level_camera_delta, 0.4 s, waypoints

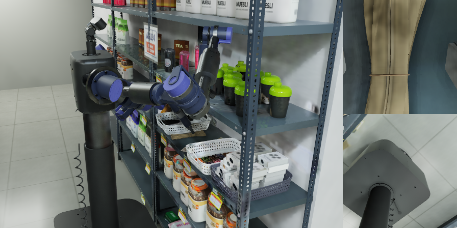R 121 449 1247, -2 100 2, -38 1 -92, 90. L 125 824 1964, 49 83 28, 34 11 -94, 61. Camera 876, 0 34 94, 100 0 0

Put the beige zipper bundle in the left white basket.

R500500500 L508531513500500509498
